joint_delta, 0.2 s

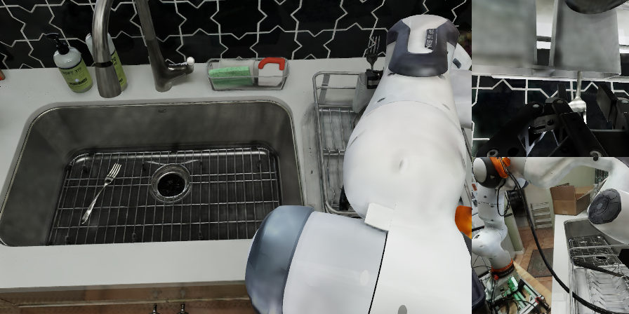R joints -46 21 -27 -103 85 146 -95, 319 -709 154, 65 -48 -58, 61 79 2, 38. Camera 138 -32 778, 37 -38 -85, -74 -67 -2

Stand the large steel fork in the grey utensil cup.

R501494500496497501501500
